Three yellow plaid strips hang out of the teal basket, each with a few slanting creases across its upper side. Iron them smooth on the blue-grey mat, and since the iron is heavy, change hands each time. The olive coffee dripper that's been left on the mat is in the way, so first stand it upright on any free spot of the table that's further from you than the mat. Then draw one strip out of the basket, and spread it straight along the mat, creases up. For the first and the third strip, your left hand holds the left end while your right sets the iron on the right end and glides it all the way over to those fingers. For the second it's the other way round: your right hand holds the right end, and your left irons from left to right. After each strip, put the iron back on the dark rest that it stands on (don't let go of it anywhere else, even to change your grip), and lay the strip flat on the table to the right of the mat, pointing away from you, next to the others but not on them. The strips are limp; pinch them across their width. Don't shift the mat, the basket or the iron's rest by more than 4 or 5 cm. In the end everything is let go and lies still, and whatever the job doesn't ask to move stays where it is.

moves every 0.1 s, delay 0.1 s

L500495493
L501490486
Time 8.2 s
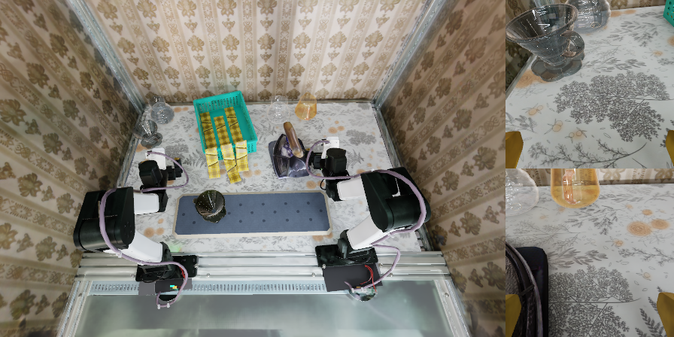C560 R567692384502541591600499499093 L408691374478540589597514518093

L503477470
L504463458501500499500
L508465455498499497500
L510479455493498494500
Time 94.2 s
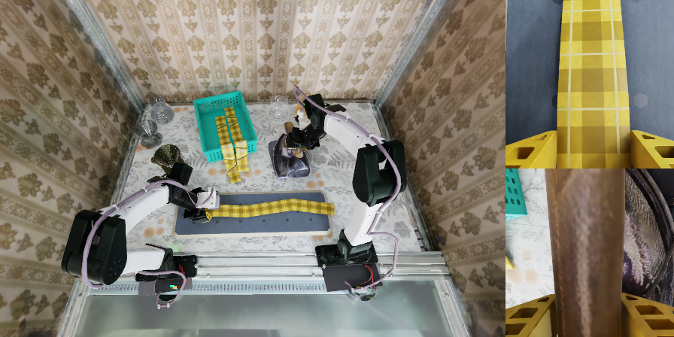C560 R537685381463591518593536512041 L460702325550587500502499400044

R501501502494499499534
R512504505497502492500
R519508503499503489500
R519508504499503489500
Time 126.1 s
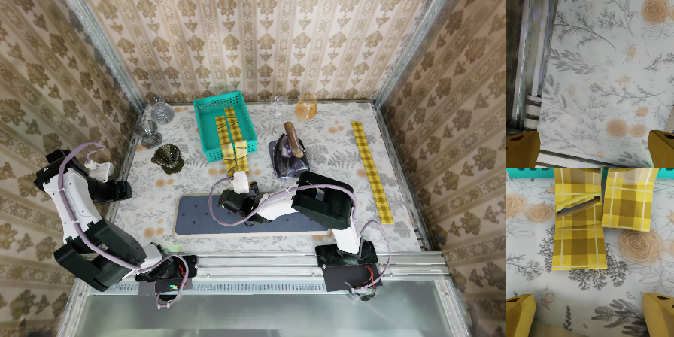C560 R484706351479558579596498527073 L387672326496598519597499524070

R492510510
R493510508
R494510505
R495509503
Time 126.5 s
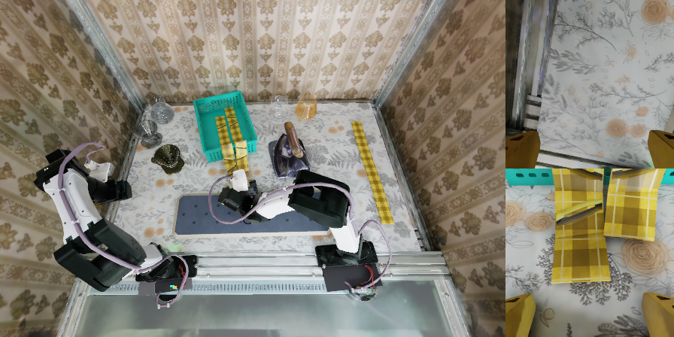C560 R483707353478556580596499527073 L387672326496598519597499524070

R495509502
R495509501
R496509501
R498508500
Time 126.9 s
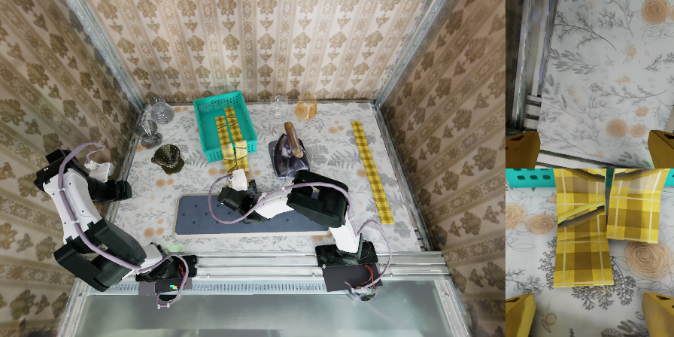C560 R482707354478555580596500527073 L387672326496598519597499524070

R501508499
R502508498
R503507498499500497500
R503507497498500497500
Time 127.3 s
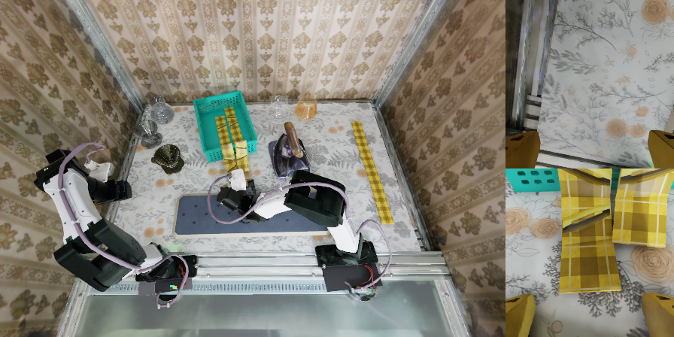C560 R481707355477554581596500527073 L387672326496598519597499524070

R504507497498500497500
R504507497
R504506498495499497500
R504505498492499496500
R503503499486497494500
R504502501480496493500
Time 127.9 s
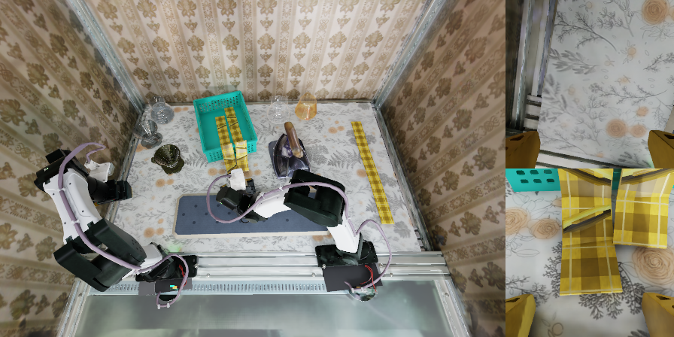C560 R480707355478557579596499527073 L387672326496598519597499524070

R504501505480496493500
R505501505482497494500
R506500501487498495500
R505500502492498496500
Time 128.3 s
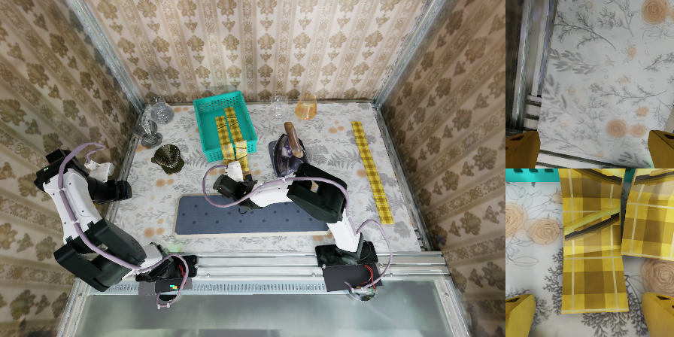C560 R479707358479570569595500530073 L387672326496598519597499524070

R504500504495499498500
R502500506497499498500
R501500508
R501500507
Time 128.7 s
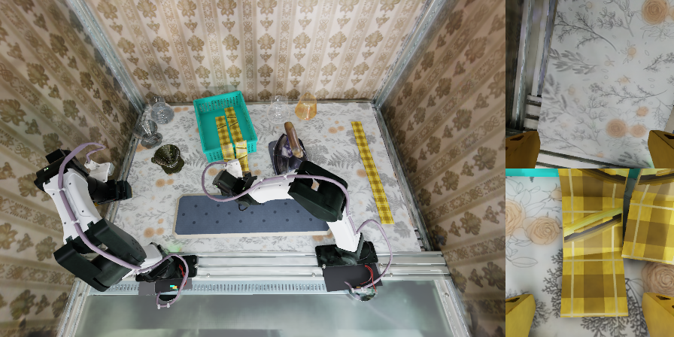C560 R479707359479572566595499531073 L387672326496598519597499524070

R501500507
R500500507
R500500506
R501500505
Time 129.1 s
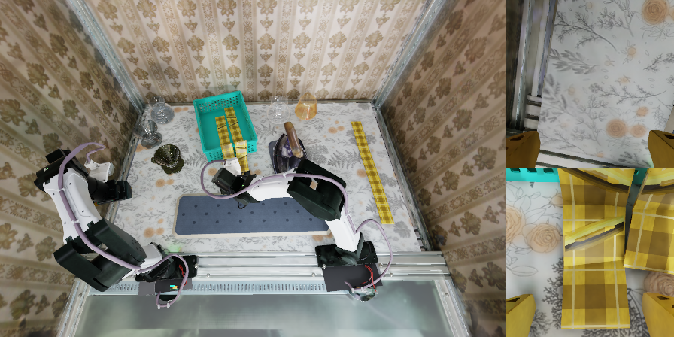C560 R478707360479572566595499531073 L387672326496598519597499524070

R503500503
R503500503
R503500503
R503500503
R503500503
R503500502
R503500502
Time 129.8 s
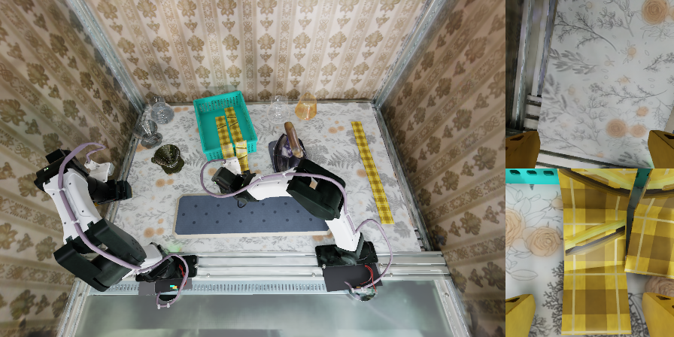C560 R478707361479573566595499531073 L387672326496598519597499524070

R503500501
R503500501
R502500501
R502500501
R503500501499501499495
R502500501500501499495
R502500500500501500495
R501500500500501500495
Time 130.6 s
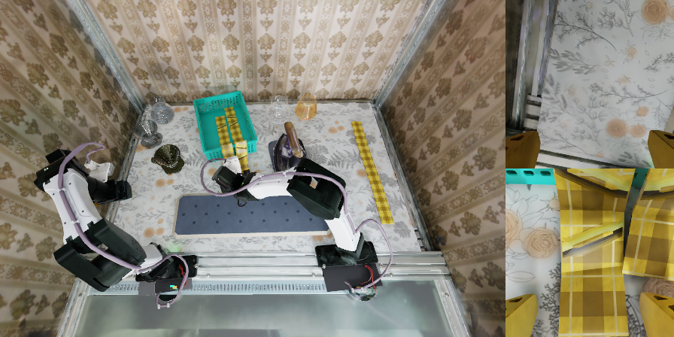C560 R478707361479573565595499531068 L387672326496598519597499524070

R501500500500501500495
R501500500500501500495
R501500500500501500495
R501500500500501500495
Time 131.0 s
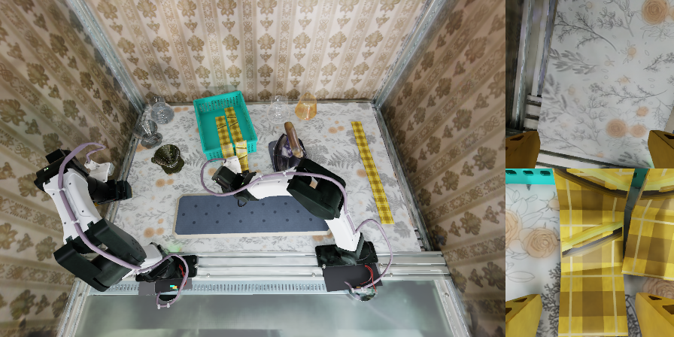C560 R478707361479573565595499531061 L387672326496598519597499524070

R501500500500500500495
R501500500500500500495
R501500500500500500495
R501500500500500500495
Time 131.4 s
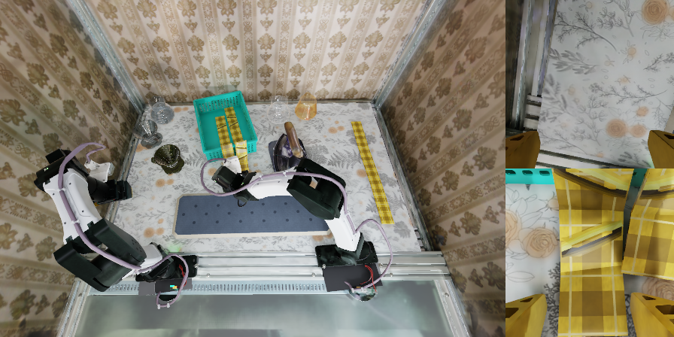C560 R479707361480573565595499531055 L387672326496598519597499524070

R501500500500500500495
R501500500500500500495
R501500500500500500495
R500500500500500500495
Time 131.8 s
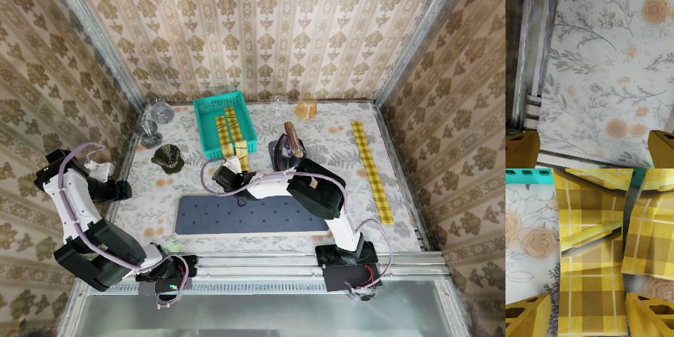C560 R479707361480573565595499531048 L387672326496598519597499524070

R501500500500500500495
R500500500500500500495
R501500500500500500495
R500500500501500500495
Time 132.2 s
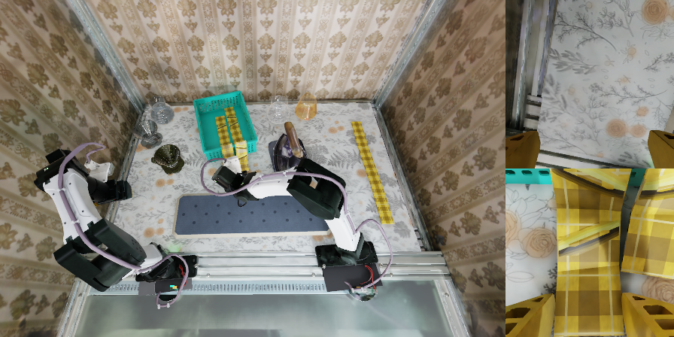C560 R479707361480573565595499531044 L387672326496598519597499524070

R500500500500500500495
R500500500500500500508
hold
hold
